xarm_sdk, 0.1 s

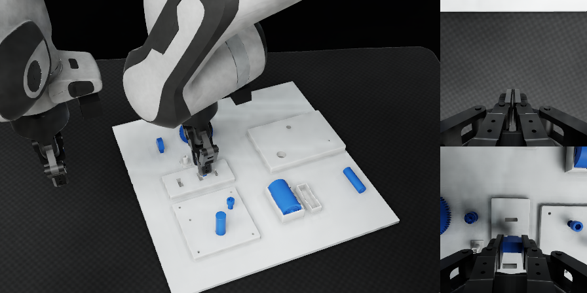R 475 -5 56, -3 -9 -100, -95 -32 6, 20. L 409 208 109, 0 0 -100, -95 -31 0, 1. Camera -119 -2 700, 70 -4 -72, -5 -100 0
right.set_servo_cartesian([475.3, -5.3, 56.3, 176.5, -4.1, -71.1])
right.set_gripper_position(196)
left.set_servo_cartesian([408.8, 207.6, 109.4, 180.0, 0.0, -71.7])
left.set_gripper_position(13)

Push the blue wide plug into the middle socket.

right.set_servo_cartesian([474.5, -3.2, 52.7, 176.9, -3.8, -71.3])
right.set_gripper_position(2)
left.set_servo_cartesian([408.7, 207.6, 109.4, 180.0, -0.1, -71.8])
left.set_gripper_position(0)
